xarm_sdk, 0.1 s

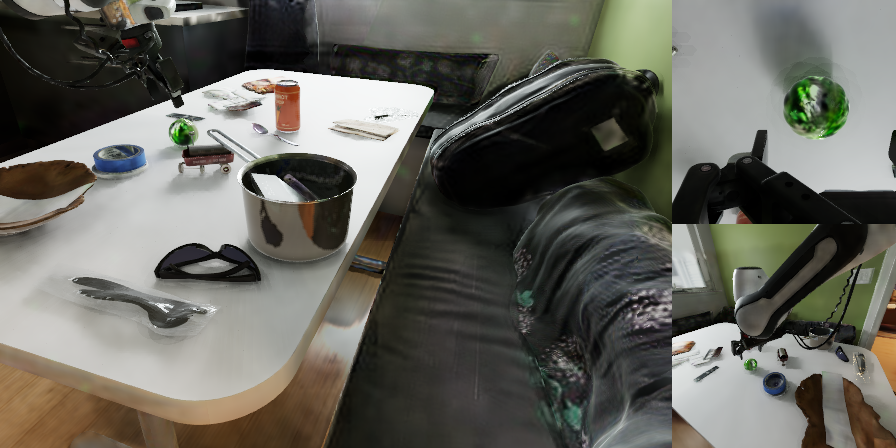R 733 376 104, 30 1 -95, -1 100 1, 87. Camera 272 -507 356, 66 56 -50, 66 -75 4
arm.set_servo_cartesian([733.0, 376.1, 103.5, 179.6, 17.6, -179.6])
arm.set_gripper_position(837)

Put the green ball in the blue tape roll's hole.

arm.set_servo_cartesian([736.9, 380.2, 98.0, 180.0, 17.7, -179.6])
arm.set_gripper_position(835)
